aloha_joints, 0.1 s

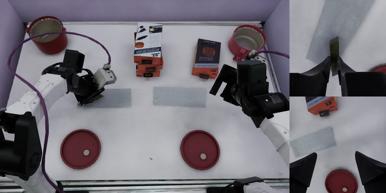R joints 9 71 58 -35 13 30, 329 -270 163, 67 -12 -73, -36 -92 -18, 82. L joints -10 104 72 -40 19 50, 363 211 49, 21 -36 -91, -89 -45 -3, 16. Camera -2 28 854, 42 -3 -91, -3 -100 2
[-0.181, 1.810, 1.251, -0.705, 0.325, 0.878, 0.20, 0.165, 1.246, 1.021, -0.607, 0.233, 0.519, 1.00]

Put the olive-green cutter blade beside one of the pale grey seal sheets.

[-0.324, 1.818, 1.228, -0.805, 0.407, 1.158, 0.11, 0.165, 1.246, 1.021, -0.607, 0.233, 0.519, 1.00]
